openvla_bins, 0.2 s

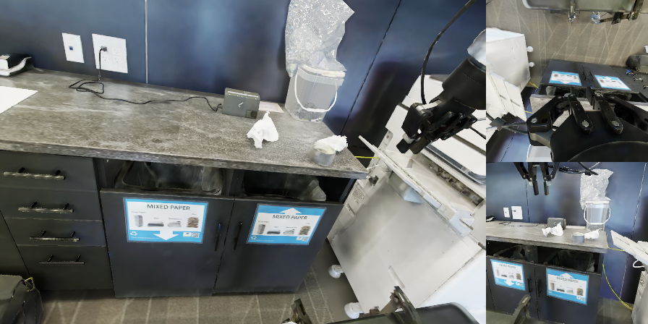R 326 -31 486, -25 65 72, -95 -3 -30, 29. Camera 433, 19 -82 -53

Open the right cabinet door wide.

127 124 151 135 133 129 0
